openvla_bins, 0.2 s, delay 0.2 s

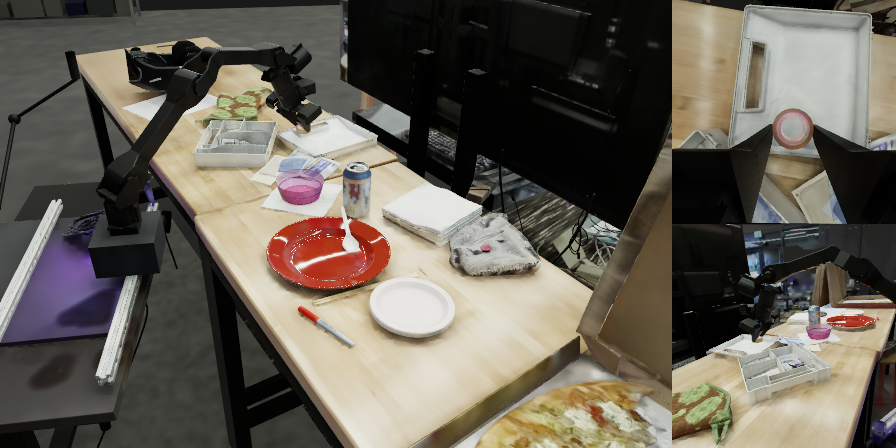R -98 -281 1644, 30 63 72, 66 41 -63, 41. Camera 718, 0 -84 -54

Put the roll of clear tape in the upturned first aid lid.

130 134 134 128 128 128 99
